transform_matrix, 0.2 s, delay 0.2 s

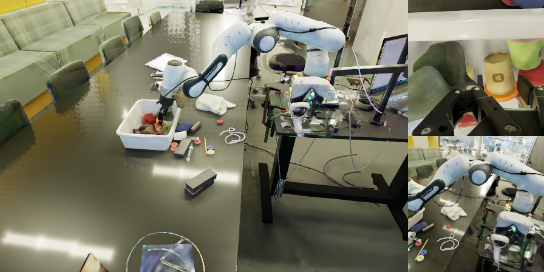R 794 230 56, 28 -2 -96, 0 100 -2, 50. Camera 386 1437 833, 12 -81 -58, -99 -14 0
matrix: -0.959 0.005 0.285 0.794 0.000 1.000 -0.018 0.230 -0.285 -0.017 -0.958 0.056; gripper: 0.050

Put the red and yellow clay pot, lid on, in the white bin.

matrix: -0.959 0.005 0.285 0.792 0.000 1.000 -0.018 0.230 -0.285 -0.017 -0.958 0.076
